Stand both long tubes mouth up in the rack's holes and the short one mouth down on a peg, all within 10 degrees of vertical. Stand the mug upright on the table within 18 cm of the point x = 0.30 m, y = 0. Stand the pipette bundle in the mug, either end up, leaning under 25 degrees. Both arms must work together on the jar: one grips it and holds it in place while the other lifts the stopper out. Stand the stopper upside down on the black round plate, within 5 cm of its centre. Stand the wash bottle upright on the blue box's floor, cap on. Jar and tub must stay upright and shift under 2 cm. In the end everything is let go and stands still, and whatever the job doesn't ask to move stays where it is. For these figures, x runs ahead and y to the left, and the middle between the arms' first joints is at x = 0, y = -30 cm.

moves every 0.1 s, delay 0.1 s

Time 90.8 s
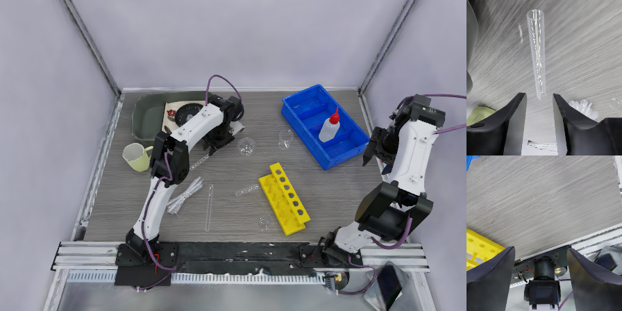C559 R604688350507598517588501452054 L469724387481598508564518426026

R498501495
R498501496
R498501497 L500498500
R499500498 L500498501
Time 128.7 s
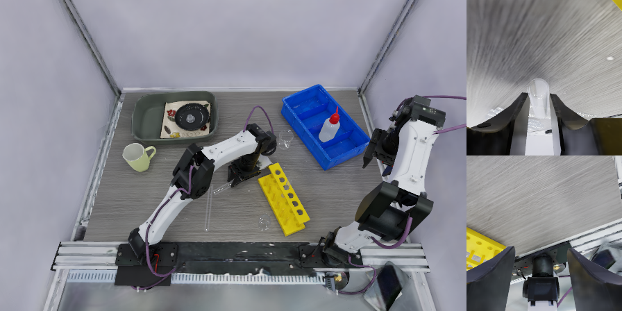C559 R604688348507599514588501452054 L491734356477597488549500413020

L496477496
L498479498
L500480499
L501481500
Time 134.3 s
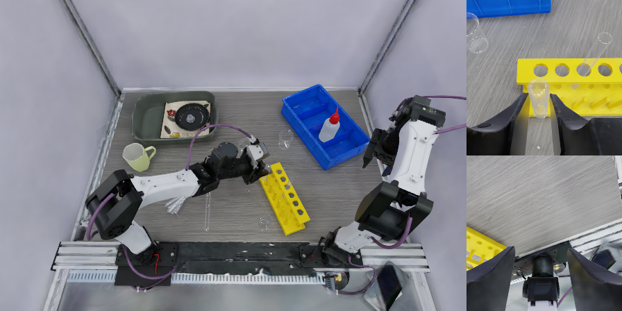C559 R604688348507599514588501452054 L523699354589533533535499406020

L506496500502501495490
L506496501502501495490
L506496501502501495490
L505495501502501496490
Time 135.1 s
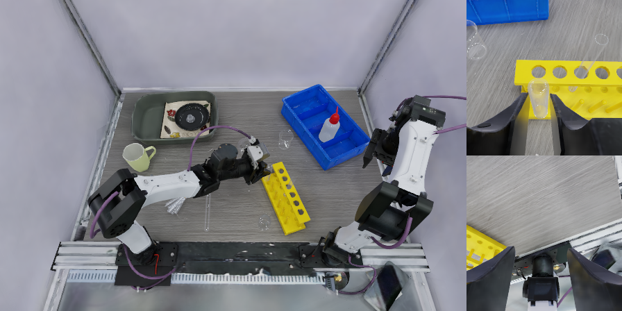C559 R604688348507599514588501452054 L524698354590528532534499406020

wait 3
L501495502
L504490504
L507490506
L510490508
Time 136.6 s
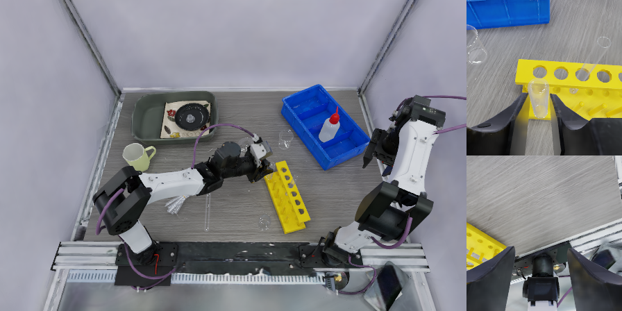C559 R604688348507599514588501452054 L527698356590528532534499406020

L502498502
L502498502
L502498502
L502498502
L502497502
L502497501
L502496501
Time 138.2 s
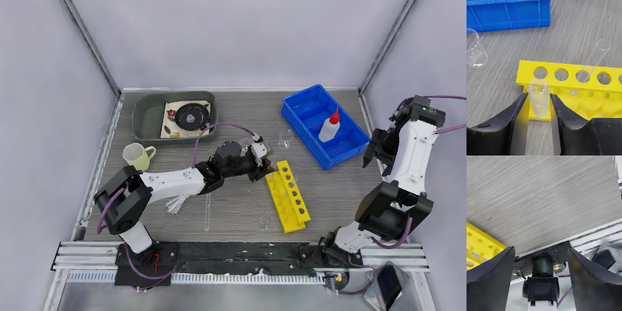C559 R604688348507599514588501452054 L527698356591527532534499406020

hold
L502496502
L505491504
L507491506
L507496505
L504505503499499502490
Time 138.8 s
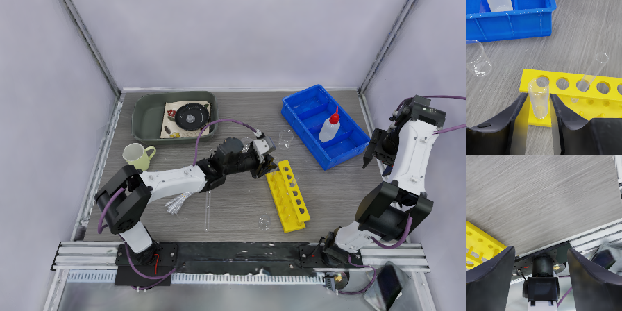C559 R604688348507599514588501452054 L530693358591524533534500406020

L501514501498499504490
L499516499498499504490
L498515499498500503490
L498514498498500503490
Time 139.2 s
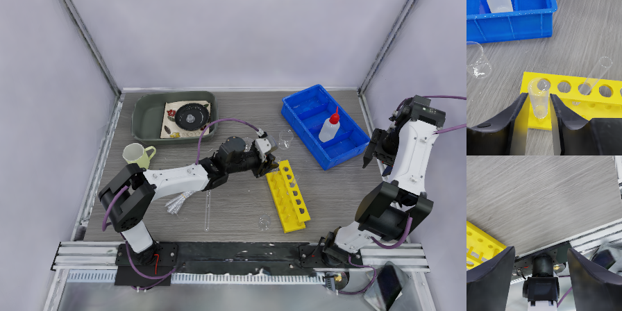C559 R604688348507599514588501452054 L531695359591526533534500406020

L498512498
L497509499
L497508499
L497507498
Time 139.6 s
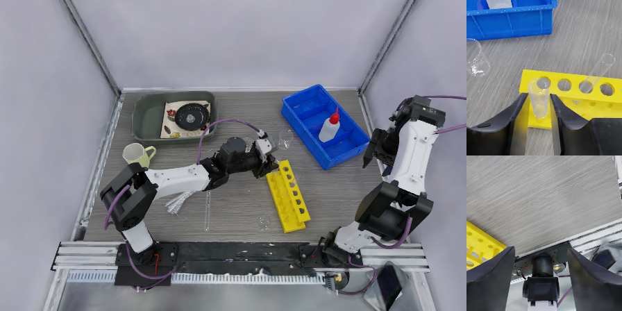C559 R604688348507599514588501452054 L531696359591527532534499406020

L497507498
L497507498
L497507499
L497507498
L497507498
L498506498
L499503499
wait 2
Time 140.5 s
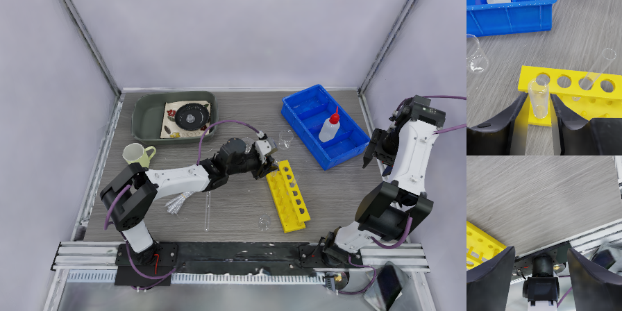C559 R604688348507599514588501452054 L530698358590528532534499406020

L500501500
L501502500
L502504501
L503506501
L503507502
L504505502
L503501502
L503498501
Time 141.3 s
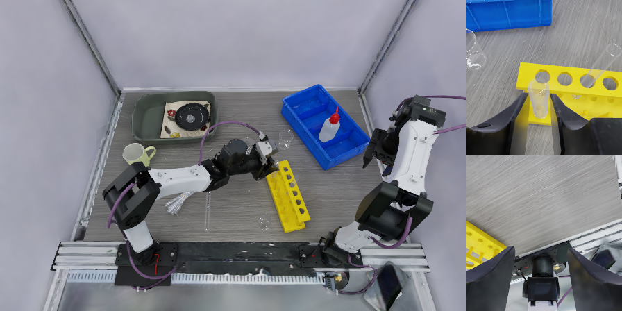C559 R604688348507599514588501452054 L531700358590530532534498406020

L503496501
L503496502
L503496502
L502496502
L502496502
L502495502
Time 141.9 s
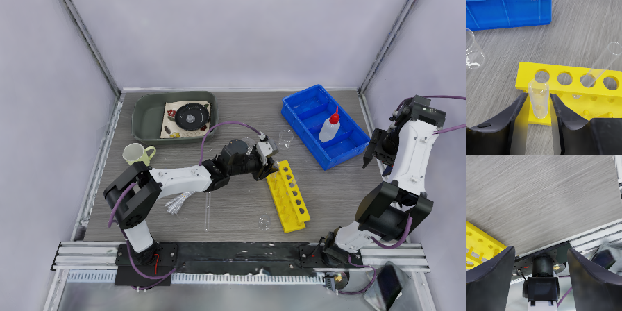C559 R604688348507599514588501452054 L531701358590530532534498406020

L502496501
L501497501
hold
hold
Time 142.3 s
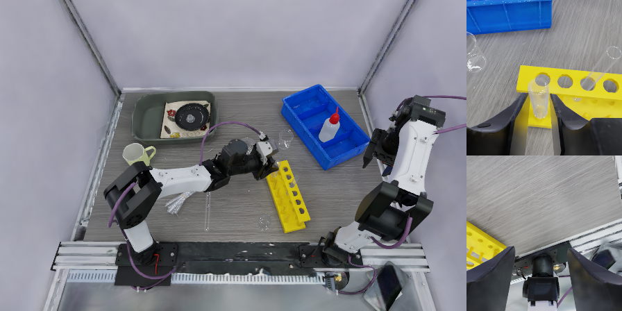C559 R604688348507599514588501452054 L531700359590528532534499406020

hold
L499507500
L499514500499500501490
L499519499
L498522499
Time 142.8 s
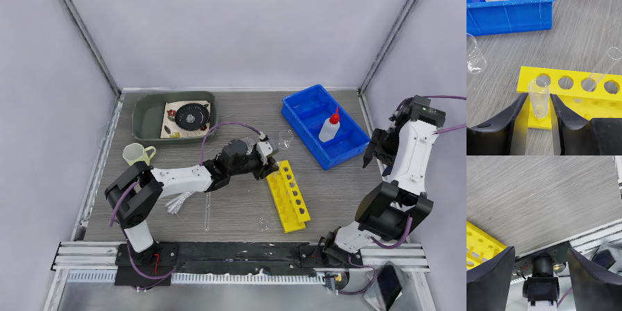C559 R604688348507599514588501452054 L532701359591528532534499406020

L497521499
L498518499
L498518500
L499520500501499499490
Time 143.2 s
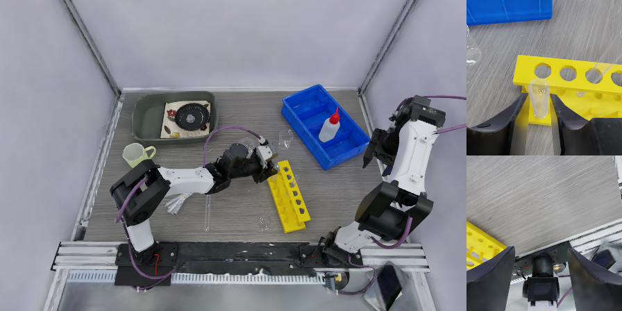C559 R604688348507599514588501452054 L531707359590530532534499406020

L499524500
L499525500
L499520500
L499517500
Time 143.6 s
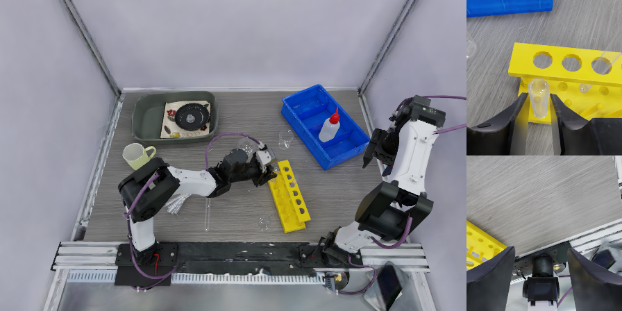C559 R604688348507599514588501452054 L532713359591528532534499406020

L496521498
L495524497498500503490
L494527496497500504490
L493529496496500506490
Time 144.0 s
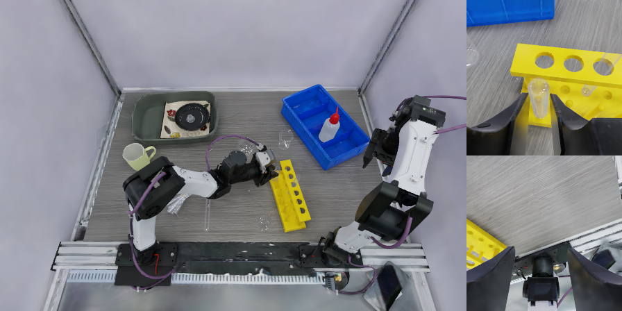C559 R604688348507599514588501452054 L533713360592523533534501406020

L492532495495500507490
L491533494494500507490
L491532495494499507490
L492531495494499508490
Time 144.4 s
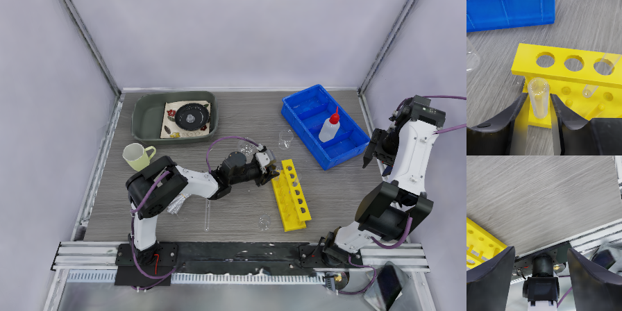C559 R604688348507599514588501452054 L534713360592520533533502406020

L492531495494499508490
L491531495494499509490
L491531495494499509490
L491531495493499509490
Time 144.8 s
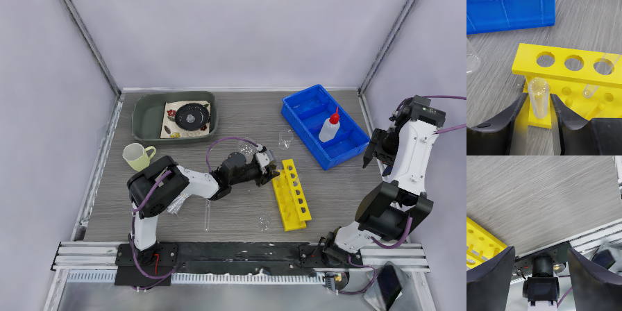C559 R604688348507599514588501452054 L534713360593518533533502406020

L491531495493499509490
L491531495493499509490
L491531495493499509490
L491531495493499509490
L491530495493499509490
L491529495493500509490
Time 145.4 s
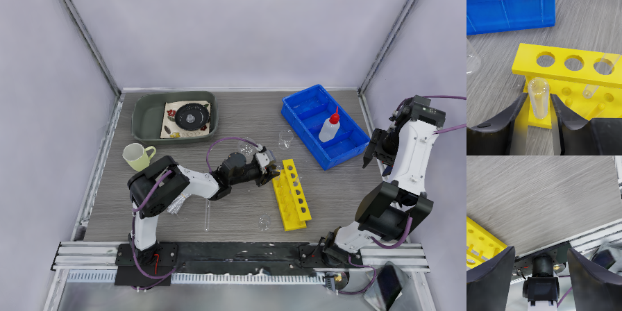C559 R604688348507599514588501452054 L534713360593518533533502406020

L491528495494499509490
L491528495494499509490
L491528495494499509490
L491528495494500509490
L491528495493500509490
L491528495493500509490
L491528495493500509490
L491528494493500509490
L491528494494500509490
L492528494494500509490
L500500500500500500490
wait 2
L499503500
L499501499
L499499499
L499491499
L499484499499500502490
L499476499
L499467499
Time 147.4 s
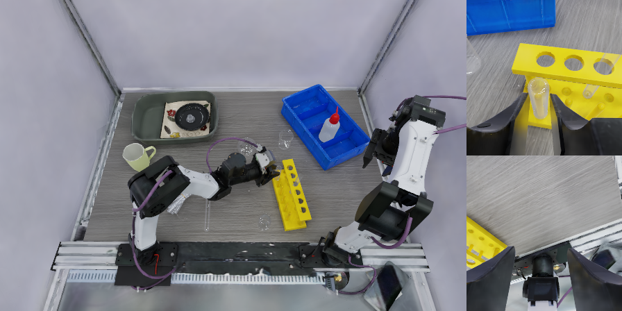C559 R604688348507599514588501452054 L534713360592518533534502406020

L499461499499500501490
L500456500500501500490
L499452499499501501490
L498448498499501501490
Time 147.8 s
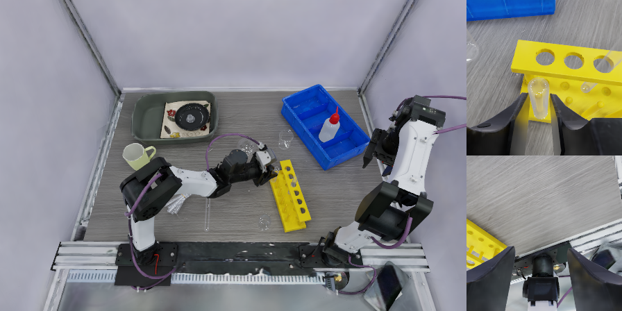C559 R604688348507599514588501452054 L532713359590528533534499406020

L499446498
L501442500503501495490
L505444503506501492490
L508444505507501490490
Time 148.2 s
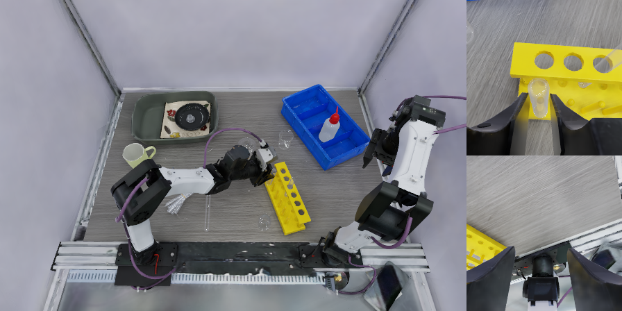C559 R604688348507599514588501452054 L529712357587539531535496406020

L510445506508501489490
L510444506508501488490
L510445506508501488490
L510444506509501488490
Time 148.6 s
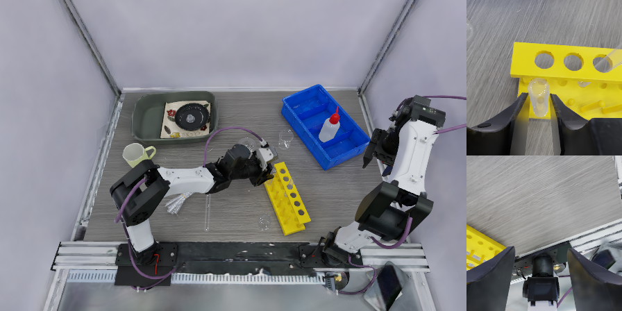C559 R604688348507599514588501452054 L529712357586540530535496406020

L510446506509501488490
L510450506509501488490
L508464506507501491490
L506482503504501494490
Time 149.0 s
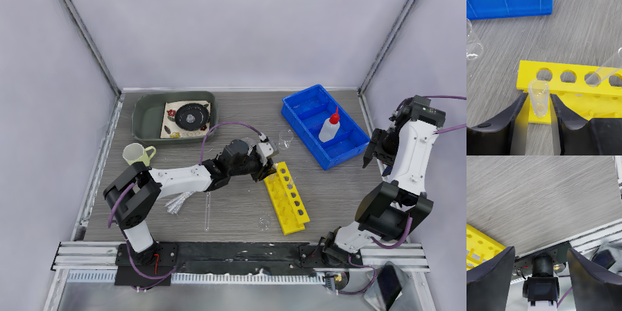C559 R604688348507599514588501452054 L530701358589533532535498406020

L504496501502501497490
L502502500
L501504500
L500506500
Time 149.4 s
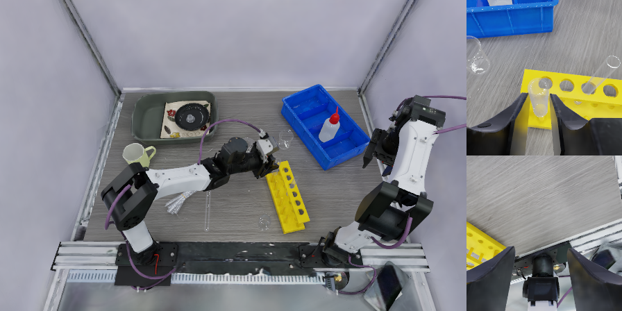C559 R604688348507599514588501452054 L531697359590528533534500406020

L500508498
L499510498
L499511499498500503490
L498511499498500503490
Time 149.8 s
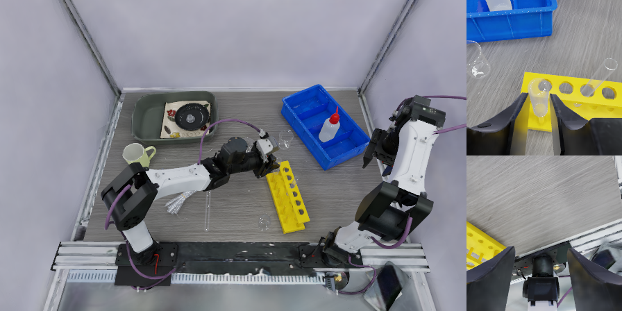C559 R604688348507599514588501452054 L532696359591526533534500406020

L498511499498500503490
L499510499498500502490
L499509499
L498507499
L498504499
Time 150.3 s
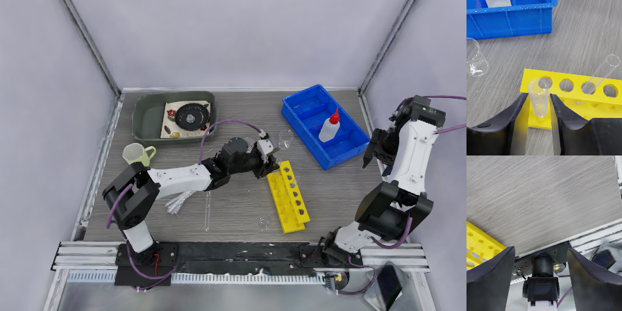C559 R604688348507599514588501452054 L532697359591527532534499406020

L498502498
L498502499
L498502499
hold
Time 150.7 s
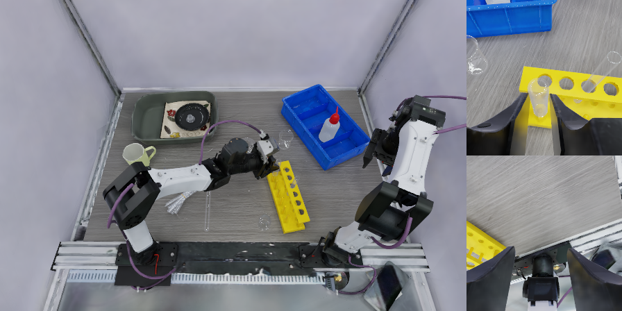C559 R604688348507599514588501452054 L532698359590528532534499406020

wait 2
L500498500
L500498500
L500498500
L500498500
L500498500
L501498500
L502499501
L503500501
L503502501501499499490
L503502501
L503502502
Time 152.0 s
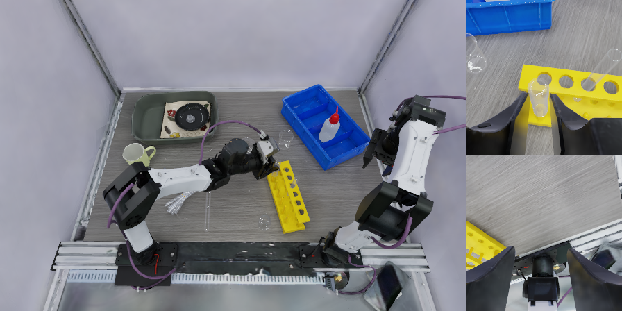C559 R604688348507599514588501452054 L531699358590529532534499406020

L503501503
L503500503
L503500503
L503500503
L503500502
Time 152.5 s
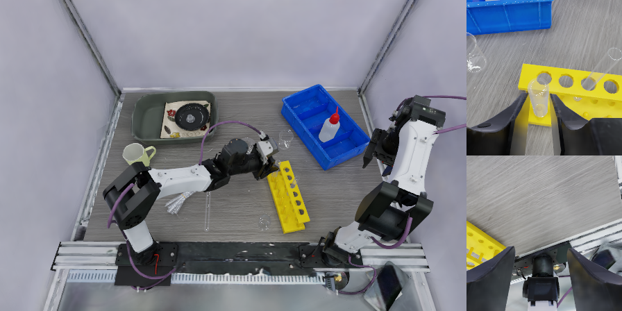C559 R604688348507599514588501452054 L531699358590529532534499406020

L502502502
L501502501
hold
hold
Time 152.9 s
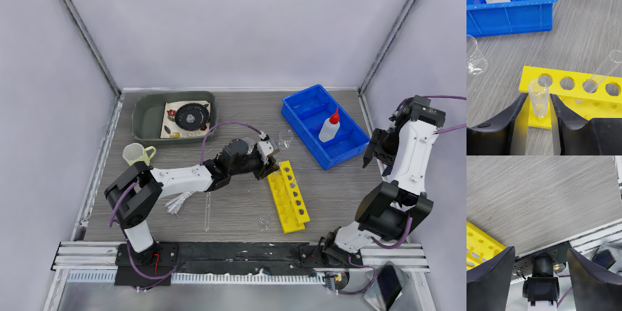C559 R604688348507599514588501452054 L532699359590528533534500406020

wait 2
L499507499499500501490
L499515499
L499519499
L499519499
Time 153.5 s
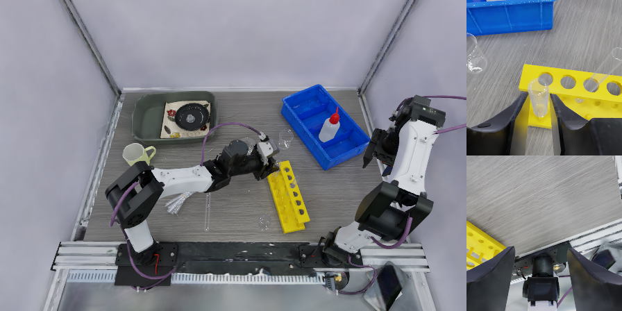C559 R604688348507599514588501452054 L532701359590528533534499406020

L500515500
L501511501
L502511501
L502515501
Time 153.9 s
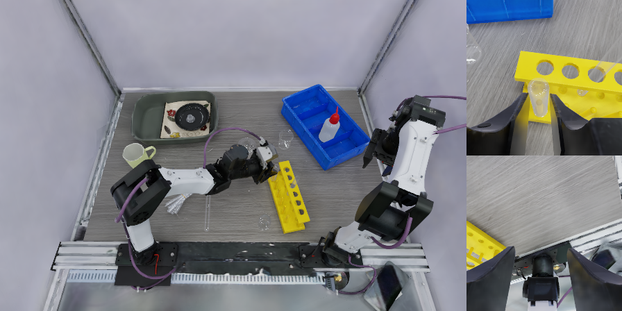C559 R604688348507599514588501452054 L531708359590530533534499406020

L502519501
L502520501
L502515501
L500515500
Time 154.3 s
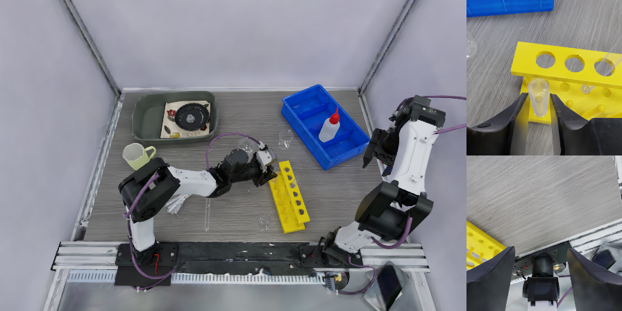C559 R604688348507599514588501452054 L532713359590528533534499406020

L498519499
L497521498
L496524498498501504490
L495527497497501505490
